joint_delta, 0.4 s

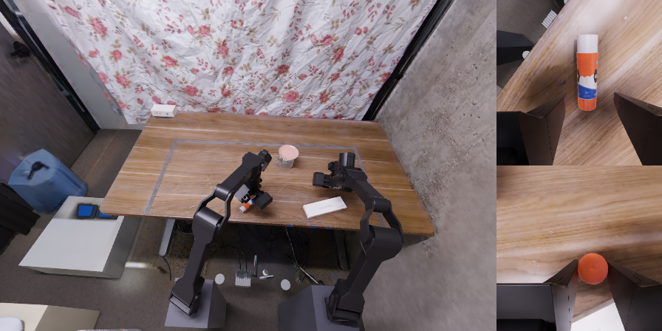R joints -7 113 81 -28 0 0, 478 -307 64, 49 -5 -87, -11 -99 0, 22. L joints -27 127 110 -72 0 -160, 385 53 67, 1 0 -100, 73 68 0, 48. Camera -61 68 856, 62 1 -79, 4 -100 3

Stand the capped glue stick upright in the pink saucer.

R500500500500500500478 L500509467540501507501
